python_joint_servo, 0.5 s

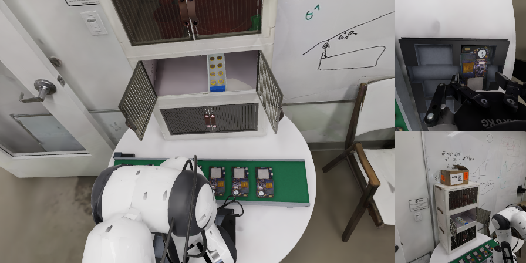R joints 2 57 -14 -137 -47 195 -54, 338 -33 41, -5 0 -100, -100 -7 5, 84. Camera 166 -185 1166, 50 20 -84, 14 -98 -15
arm.servo_j([0.028, 0.996, -0.244, -2.397, -0.825, 3.405, -0.950])
arm.gripper.move(0.084)

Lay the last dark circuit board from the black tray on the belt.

arm.servo_j([0.055, 1.055, -0.263, -2.357, -0.821, 3.433, -0.960])
arm.gripper.move(0.083)
